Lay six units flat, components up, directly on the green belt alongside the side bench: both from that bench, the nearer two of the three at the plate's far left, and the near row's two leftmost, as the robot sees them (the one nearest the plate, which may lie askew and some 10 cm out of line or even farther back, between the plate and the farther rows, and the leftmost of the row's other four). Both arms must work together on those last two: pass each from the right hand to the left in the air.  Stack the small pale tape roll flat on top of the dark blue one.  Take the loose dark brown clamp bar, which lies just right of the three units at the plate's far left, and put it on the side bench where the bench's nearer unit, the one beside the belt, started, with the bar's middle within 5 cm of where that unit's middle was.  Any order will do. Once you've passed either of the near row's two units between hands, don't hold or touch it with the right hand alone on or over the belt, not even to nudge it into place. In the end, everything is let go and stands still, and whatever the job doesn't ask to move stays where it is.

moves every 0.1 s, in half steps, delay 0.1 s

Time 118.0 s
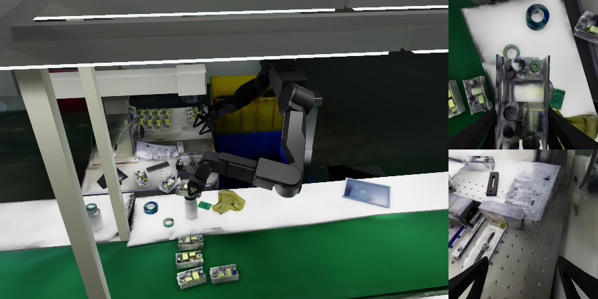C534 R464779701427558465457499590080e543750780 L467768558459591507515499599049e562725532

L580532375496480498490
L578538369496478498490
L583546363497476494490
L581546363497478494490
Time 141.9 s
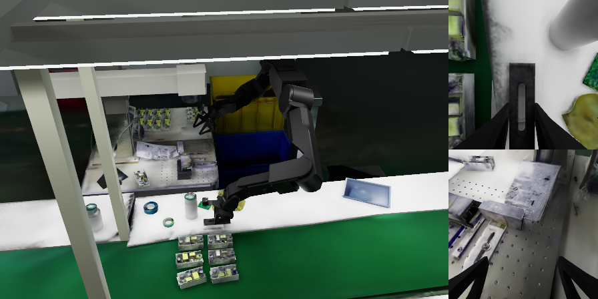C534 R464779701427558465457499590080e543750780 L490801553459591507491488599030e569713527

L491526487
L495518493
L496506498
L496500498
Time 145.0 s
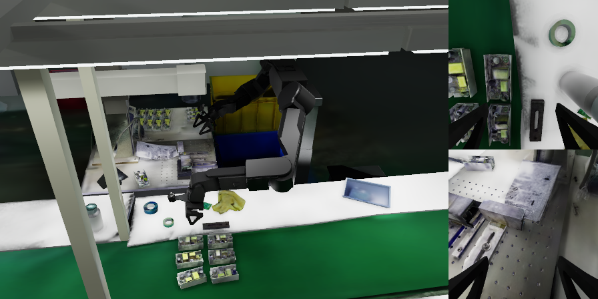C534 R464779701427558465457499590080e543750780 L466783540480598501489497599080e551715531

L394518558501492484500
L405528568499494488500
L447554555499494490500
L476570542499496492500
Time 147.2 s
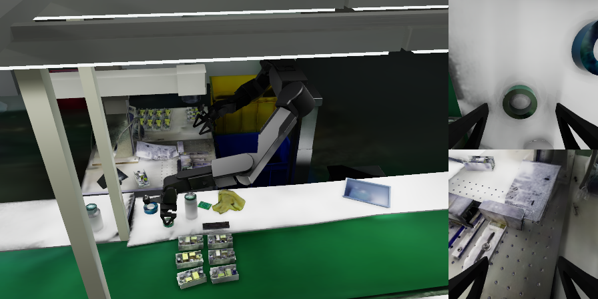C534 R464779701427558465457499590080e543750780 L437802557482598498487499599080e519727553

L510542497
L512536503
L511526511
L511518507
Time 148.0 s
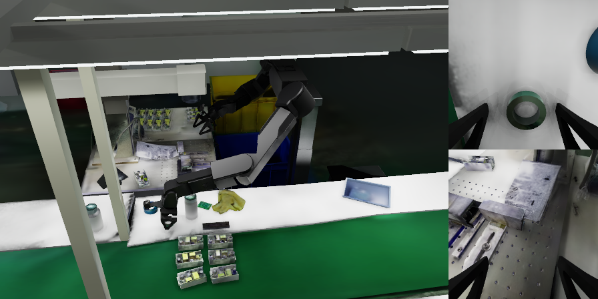C534 R464779701427558465457499590080e543750780 L438805555482598498486500599080e519728554

L506510505
L502504504
hold
hold
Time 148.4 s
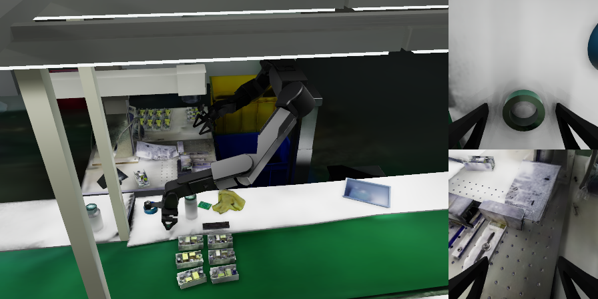C534 R464779701427558465457499590080e543750780 L438807556483598498487499599080e519729555

hold
L502500498500500500460
L502500500500500500460
L500500500500500500460
L500498500500500500460
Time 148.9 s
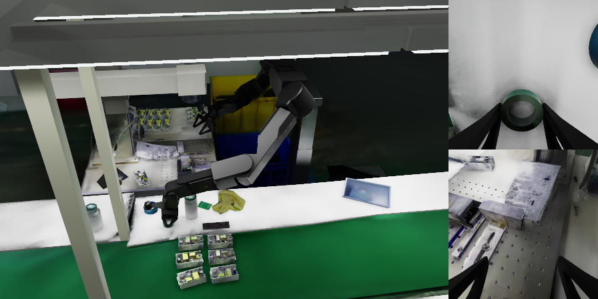C534 R464779701427558465457499590080e543750780 L439807556483599498487499599047e519729555

L500498500500500500460
L498498500500500500460
L498498498500500500460
L496486500
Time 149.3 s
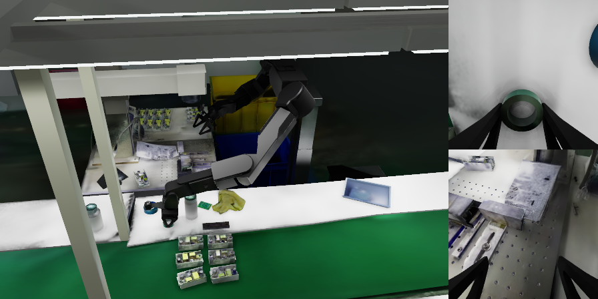C534 R464779701427558465457499590080e543750780 L439807556483599498487499599046e519729555

L496472498
L490444501
L484418504
L462410515499500508490
L447416531499500510490
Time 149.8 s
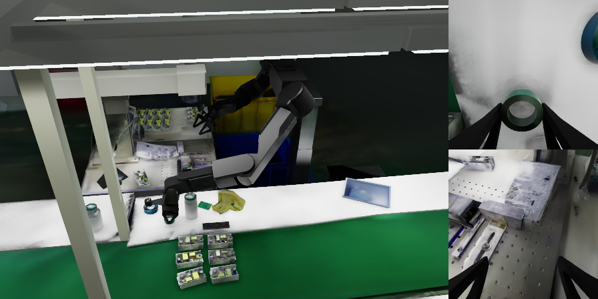C534 R464779701427558465457499590080e543750780 L439801556486599498485500599046e519727554

L432452564499498510490
L419480593501496508490
L418498607503496506490
L426502584499492506490
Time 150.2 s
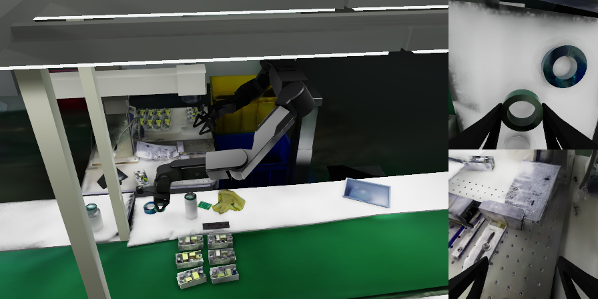C534 R464779701427558465457499590080e543750780 L428794568481598497482500598046e512725560

L450500544498492504490
L466498521498492500490
L482494500
L489490491
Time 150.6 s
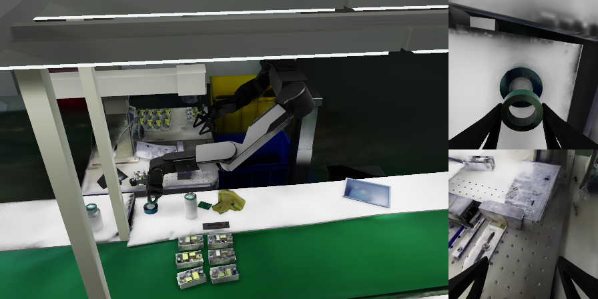C534 R464779701427558465457499590080e543750780 L420795580480598497480499598046e503725572

L490490497
L490490499
L490488499
L490486501
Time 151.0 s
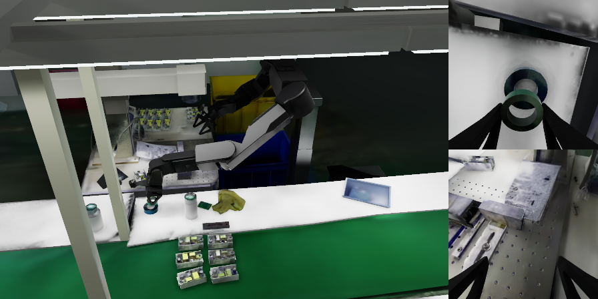C534 R464779701427558465457499590080e543750780 L419796578481598496477500597046e502724572

L492488501
L496496502
hold
hold
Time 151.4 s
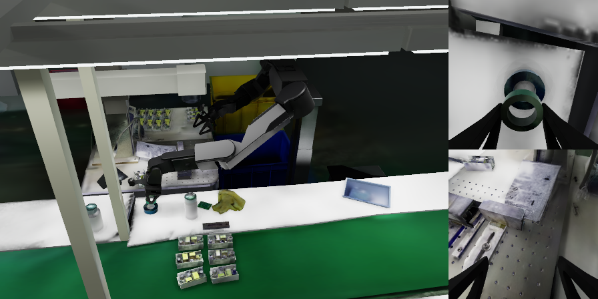C534 R464779701427558465457499590080e543750780 L418794578480598495477500597046e502724573

hold
hold
L494510499
L490520501
L494520501
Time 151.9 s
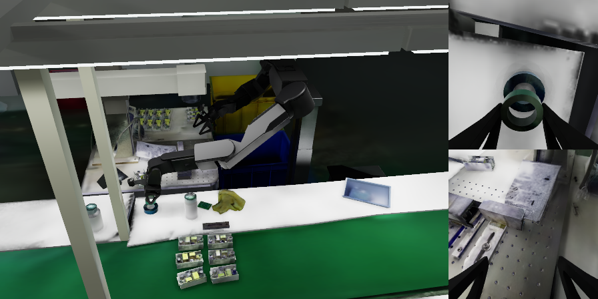C534 R464779701427558465457499590080e543750780 L417795578479598495478500598046e501723574

L498518500
L496516496
L496516496
L500512500
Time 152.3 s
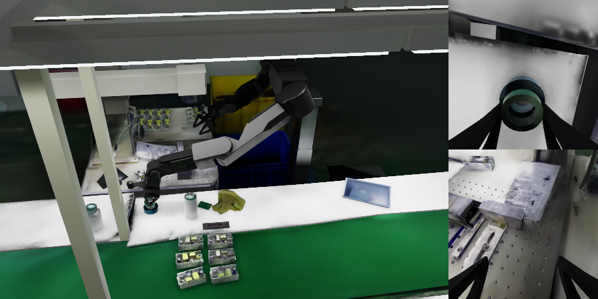C534 R464779701427558465457499590080e543750780 L416799579479598495478500598046e499723578

L502512498
L500514498
L502516500
L502508502
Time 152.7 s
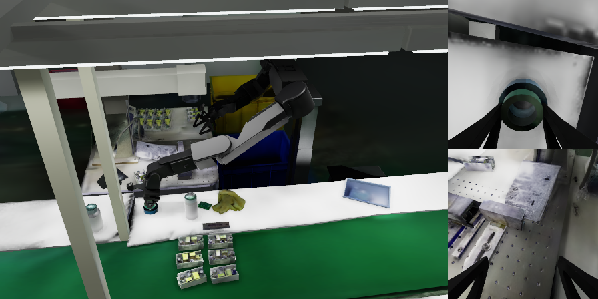C534 R464779701427558465457499590080e543750780 L416801578479598495478500598046e498723580

hold
hold
hold
L500500498500500500537
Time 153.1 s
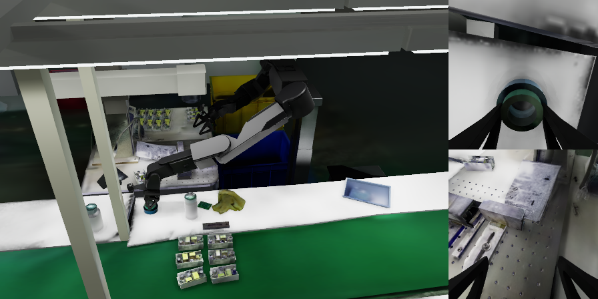C534 R464779701427558465457499590080e543750780 L416802579480598495478500597046e497723581

L500500498500500500537
L500500498500500500533
L500500498500500500513
hold
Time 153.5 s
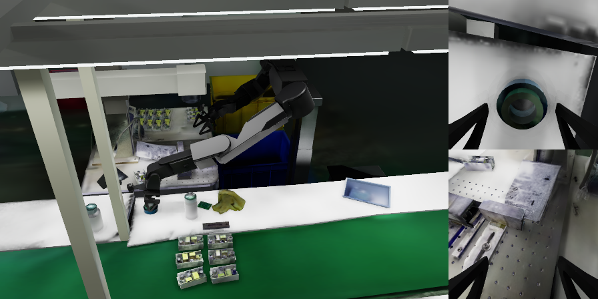C534 R464779701427558465457499590080e543750780 L416802579480598495478500598080e497723581

hold
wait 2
L500488498
L500478500
L497450510
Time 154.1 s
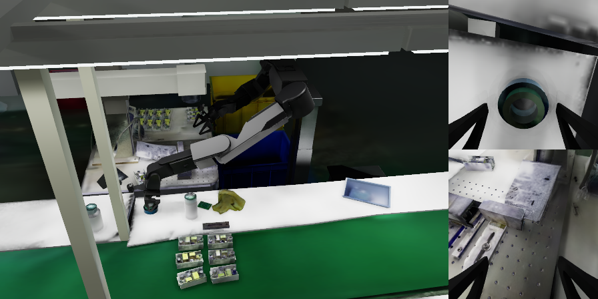C534 R464779701427558465457499590080e543750780 L416801578480598495477501597081e498723580

L499430510502504504500
L514422525499506514500
L532422545498508522500
L567448583497514530500
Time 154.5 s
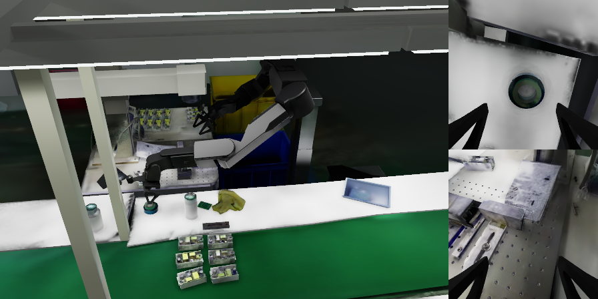C534 R464779701427558465457499590080e543750780 L417787577476597492473501596081e503723571

L601472606495516536500
L621474622494518544500
L634466631493518552500e603590455
L635464629495518552500e593586472
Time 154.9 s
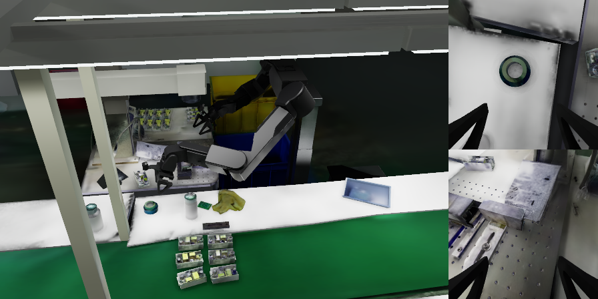C534 R464779701427558465457499590080e543750780 L427783586462592488475503597081e513729561

L633470629500516546500
L609476604503516532500
L575486579504516516500
L533494529501506508500
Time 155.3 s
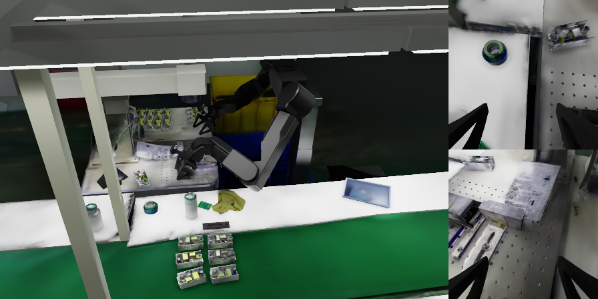C534 R464779701427558465457499590080e543750780 L447778605436576487481501598081e525741558

L515500509
L514506503
L512506503
L512506503
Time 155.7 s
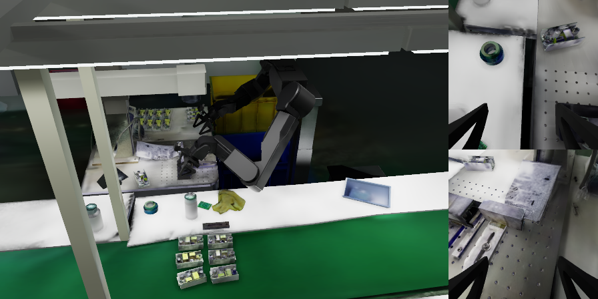C534 R464779701427558465457499590080e543750780 L448776607434574488483500598081e526742558

L510504501
L506502501
hold
hold
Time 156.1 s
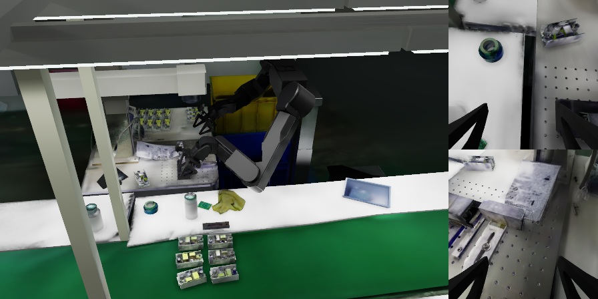C534 R464779701427558465457499590080e543750780 L450777607434574489483500599081e527743558

hold
hold
hold
hold
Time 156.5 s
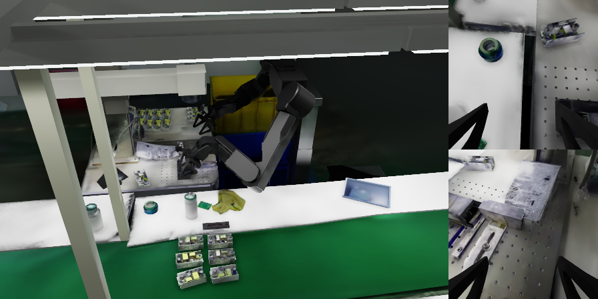C534 R464779701427558465457499590080e543750780 L450777607434574489483500599081e527743558

hold
hold
hold
hold
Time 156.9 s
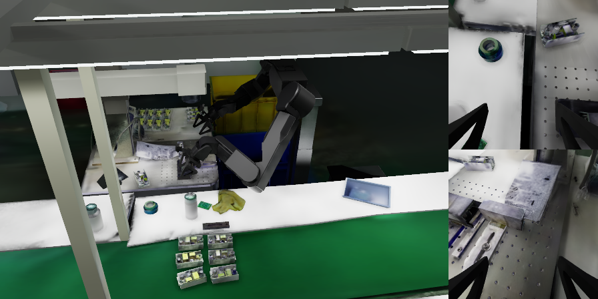C534 R464779701427558465457499590080e543750780 L450777607434574489483500599081e527743558

hold
hold
hold
hold
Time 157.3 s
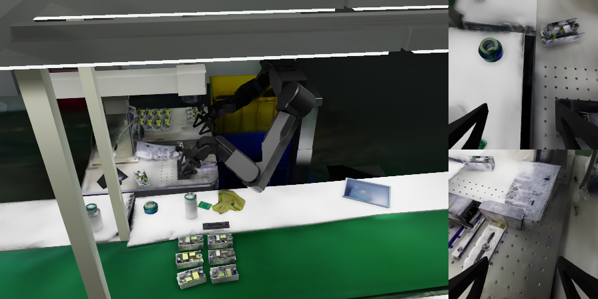C534 R464779701427558465457499590080e543750780 L450777607434574489483500599081e527743558

done
